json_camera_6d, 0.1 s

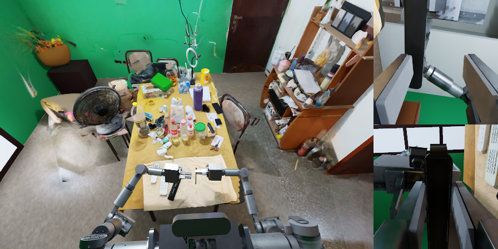R 71 313 1154, -99 2 11, 9 68 73, 16. L 19 325 1114, 99 10 -6, 4 -75 -66, 34. Camera 1266, -2 -66 -75
{"right": {"position": [0.071, 0.313, 1.154], "rotation": [0.059, -0.737, 0.673, 0.095, 0.676, 0.731], "gripper": 0.016}, "left": {"position": [0.019, 0.325, 1.114], "rotation": [0.109, -0.654, 0.748, 0.038, -0.750, -0.661], "gripper": 0.034}}

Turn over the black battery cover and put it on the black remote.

{"right": {"position": [0.079, 0.306, 1.139], "rotation": [0.089, -0.678, 0.729, -0.009, 0.732, 0.682], "gripper": 0.010}, "left": {"position": [0.019, 0.325, 1.114], "rotation": [0.109, -0.654, 0.748, 0.038, -0.750, -0.661], "gripper": 0.034}}
